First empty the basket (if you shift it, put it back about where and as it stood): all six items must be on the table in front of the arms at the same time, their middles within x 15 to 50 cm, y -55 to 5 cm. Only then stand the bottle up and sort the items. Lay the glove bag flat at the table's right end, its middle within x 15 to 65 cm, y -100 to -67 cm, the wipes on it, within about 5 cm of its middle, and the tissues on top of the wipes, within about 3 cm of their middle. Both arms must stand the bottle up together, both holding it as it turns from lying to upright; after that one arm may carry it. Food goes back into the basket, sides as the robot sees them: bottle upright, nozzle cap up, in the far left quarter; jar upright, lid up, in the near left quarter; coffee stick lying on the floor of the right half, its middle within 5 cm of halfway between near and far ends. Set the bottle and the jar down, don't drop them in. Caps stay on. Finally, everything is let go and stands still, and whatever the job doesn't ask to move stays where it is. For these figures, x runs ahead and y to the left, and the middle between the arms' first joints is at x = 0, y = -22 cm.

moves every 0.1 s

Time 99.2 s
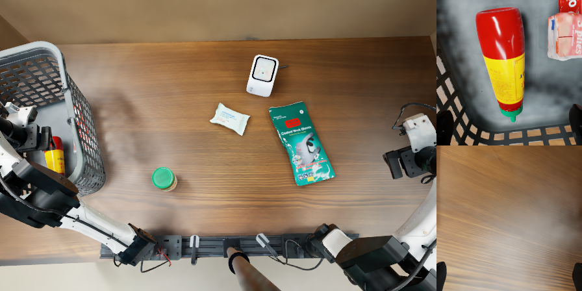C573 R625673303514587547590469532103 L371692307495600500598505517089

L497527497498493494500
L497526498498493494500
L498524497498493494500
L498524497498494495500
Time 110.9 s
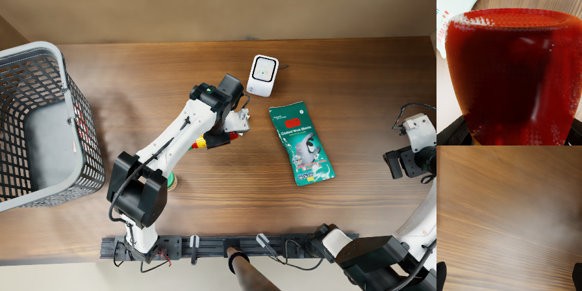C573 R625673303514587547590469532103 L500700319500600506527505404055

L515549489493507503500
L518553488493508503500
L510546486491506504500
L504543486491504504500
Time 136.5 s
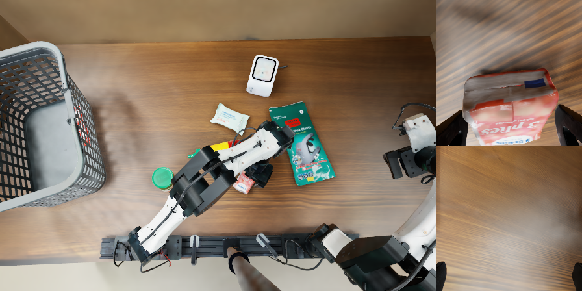C573 R625673303514587547590469532103 L525725292480595474585504447066

L490451516504498496495
L472446519506496495494
L460440526508494492494
L448440526508493493494
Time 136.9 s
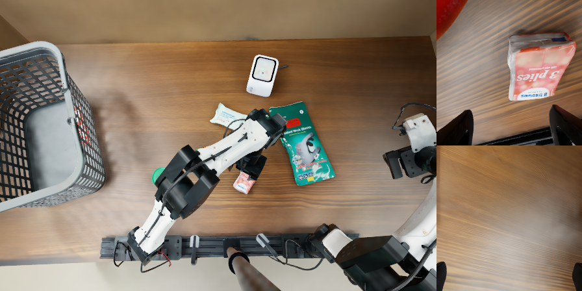C573 R625673303514587547590469532103 L517712295485596475588502453058

L443446523507494495500
L442452520507495497500
L441454519507496498500
L440453519508496498500
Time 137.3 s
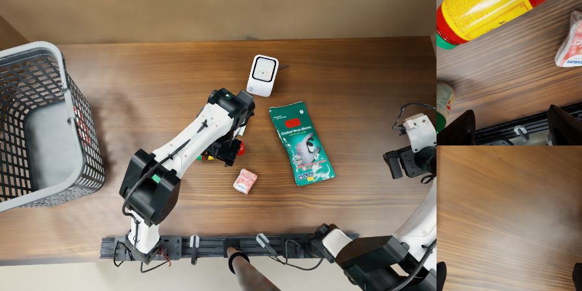C573 R625673303514587547590469532103 L499698301490597477592500462056

L440453519508497498500
L439453517509497498500
L440453518510497497500
L441450520515497496500
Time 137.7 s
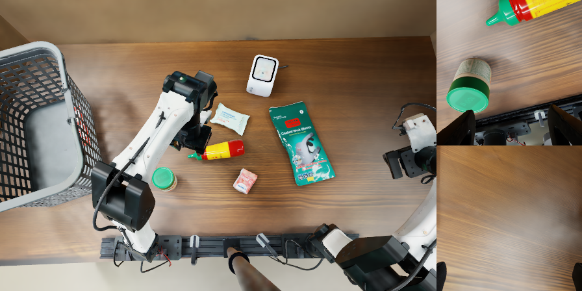C573 R625673303514587547590469532103 L480687306494598479595500470056

L442447522520497495500
L441446520522497496500
L440446518522497498500
L446453514520498500500
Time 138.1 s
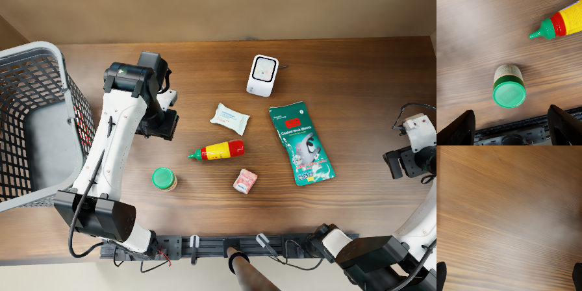C573 R625673303514587547590469532103 L462674313500600497598499479056

L452459511517499502500
L456463508515499503500
L468470505512500503500
L467470503512499503500
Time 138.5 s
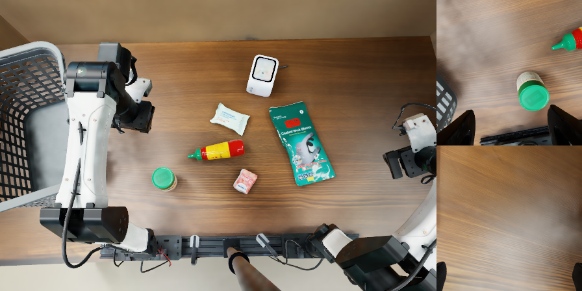C573 R625673303514587547590469532103 L450668317500600508598501482056

L464468503512498504500
L456464504513496504500
L467469501511498504500
L467473501510498504500
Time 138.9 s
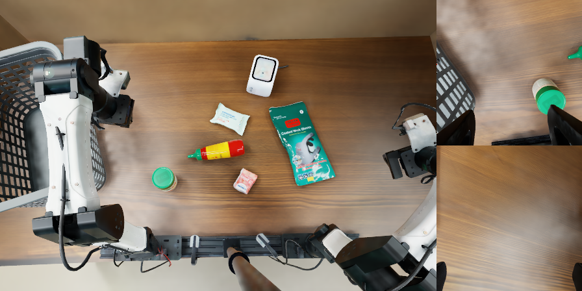C573 R625673303514587547590469532103 L440662319498599515599504487056

L464474501509497504500
L456471502510495505500
L467478501508497504500
L467484501506498504500
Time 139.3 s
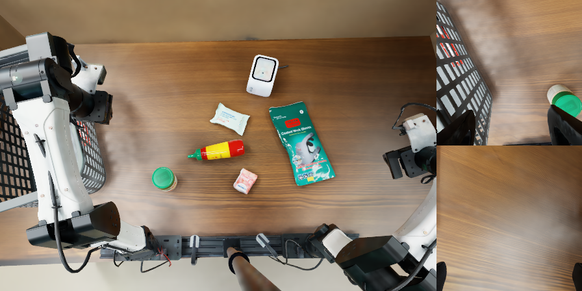C573 R625673303514587547590469532103 L428656320494597523599508494056

L462485503505497504500
L455482504507495504500
L467485502506497503500
L468486501505497503500
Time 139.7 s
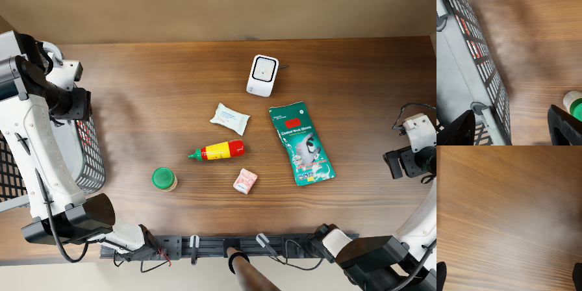C573 R625673303514587547590469532103 L416654321490596526599511500056

L464485502506496503500
L456485502506494503500
L468488500505496502500
L469492500504497501500
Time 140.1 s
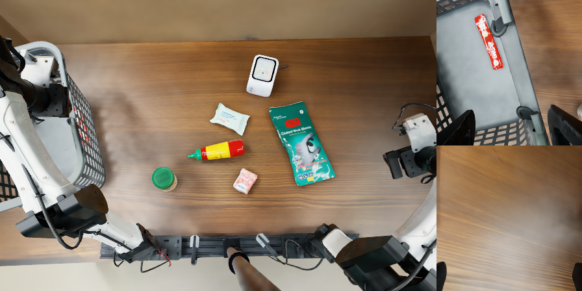C573 R625673303514587547590469532103 L404652322486595529599512508056

L466494501505496501500
L457495501505494501500
L468495501504496501500
L471501504503496499500
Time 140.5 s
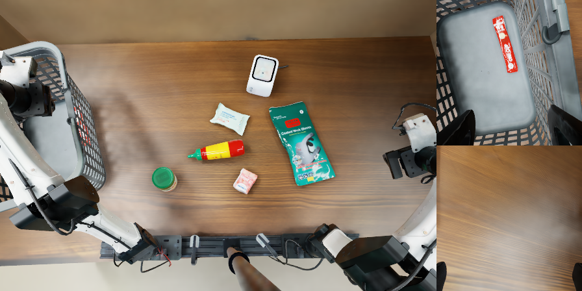C573 R625673303514587547590469532103 L393654323485594529598511515056

L471508505502495498500
L465515505501494496500
L474510503501495497500
L481514504500496496500
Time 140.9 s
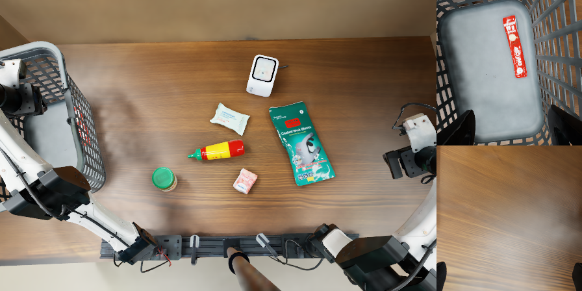C573 R625673303514587547590469532103 L384661325488596526598507520056

L487518505499496495500
L485526506498495493500
L487519504498495495500
L490520504498495495500
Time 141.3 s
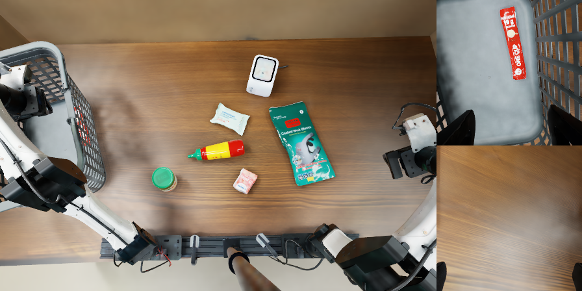C573 R625673303514587547590469532103 L382671327494598521597501522056

L494521505497495495500
L495528507496495494500
L495523506497496495500
L496525506500496498500
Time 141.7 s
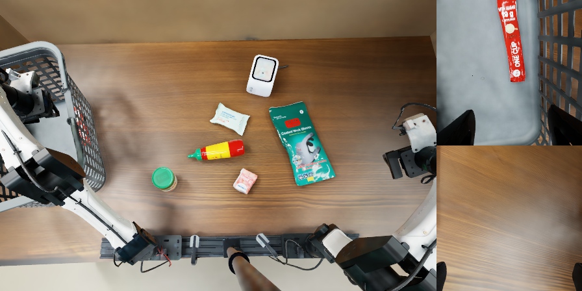C573 R625673303514587547590469532103 L380682330500599514596496526056

L496526507503496500500
L501530504502496500500
L503509501503497501500
L504503503505497502500
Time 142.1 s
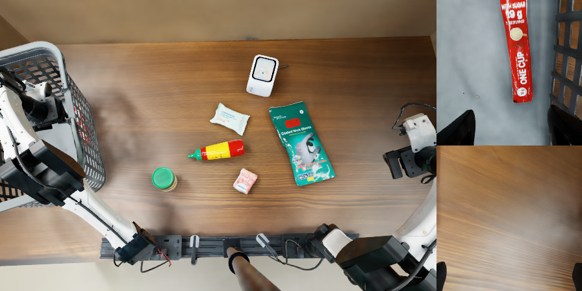C573 R625673303514587547590469532103 L379699331502599512595494530056

L502501507507497504500
L504506507506497503500
L504505505504498502500
L503497504504498502500
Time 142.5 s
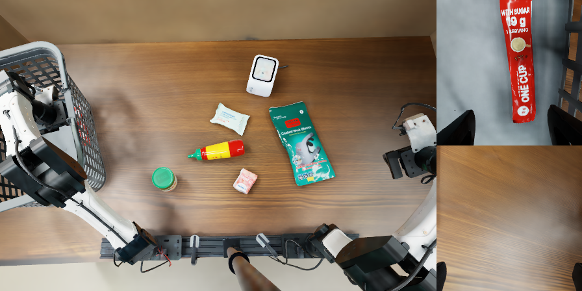C573 R625673303514587547590469532103 L380706333501599514595495532056

L501493505505499502500
L500493504505499502500
L501493504504499502500
L501492504504499502500
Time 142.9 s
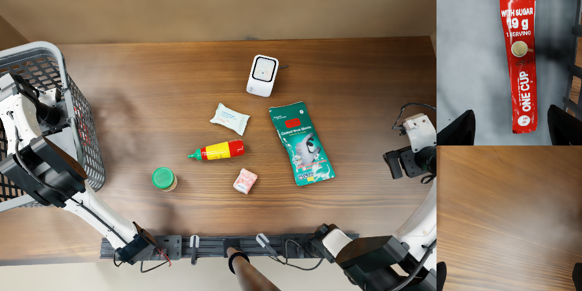C573 R625673303514587547590469532103 L380710333500599515594495533056

L500491505504499502500
L501492505504499502500
L500493505504499502500
L501494504503499502500
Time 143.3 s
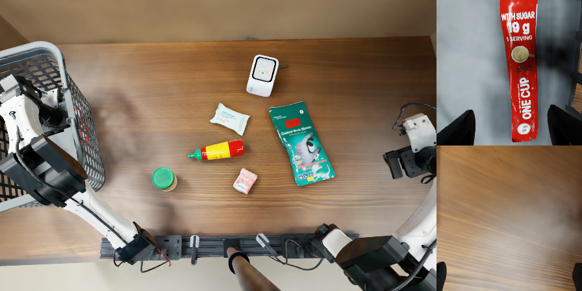C573 R625673303514587547590469532103 L380712334500599516594495534056

L501491503503500502500
L500489503503500502500
L500488503503500502500
L499487503503500502500
L499487503503500502500
L499487503503500502500
L499487503503500502500
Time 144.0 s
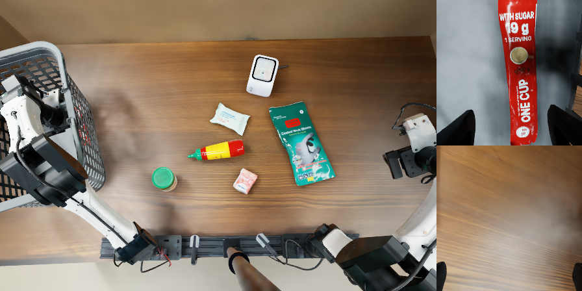C573 R625673303514587547590469532103 L380713334500599516594495534056

L499488502503500502500
L499489502
L500494501
hold
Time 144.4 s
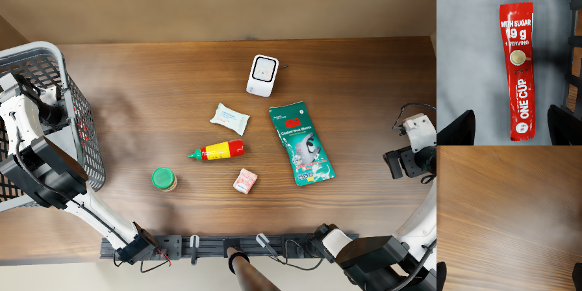C573 R625673303514587547590469532103 L380710335498598519594496534056

hold
hold
L500511503
L500521506500499499500
L502529507
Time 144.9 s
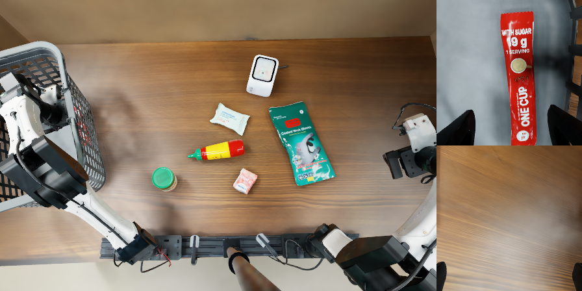C573 R625673303514587547590469532103 L379710337496598521594496534056

L504537505498498498500
L505542503497498497500
L506546499495499496500
L506541497494499496500
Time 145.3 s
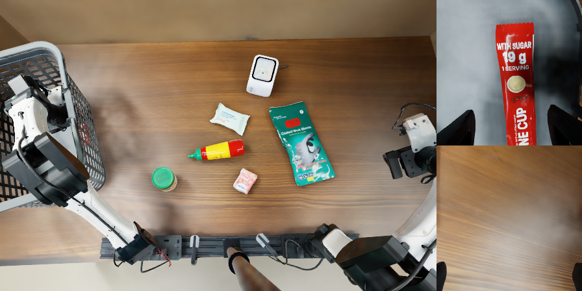C573 R625673303514587547590469532103 L380717340495597523593497535056

L505535496495500496500
L503527496496500497500
L503525496496500497500
L503523496495500497495
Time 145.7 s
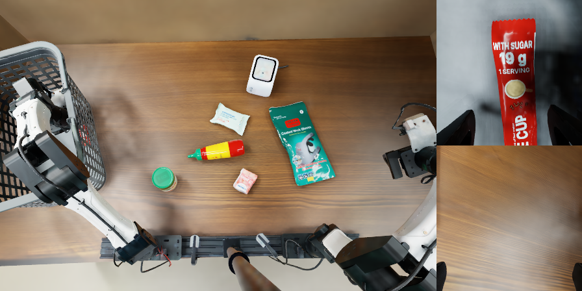C573 R625673303514587547590469532103 L380719340495597523593496536056

L503522495495500497495
L502522496495500497495
L502521496496500497495
L502517497496500498495
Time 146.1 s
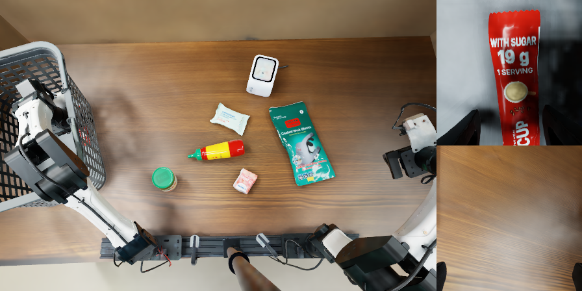C573 R625673303514587547590469532103 L381722339496598521593496536047

L501509498498500499495
L501509498498500499495
L501509498498500498495
L502509498498500498495
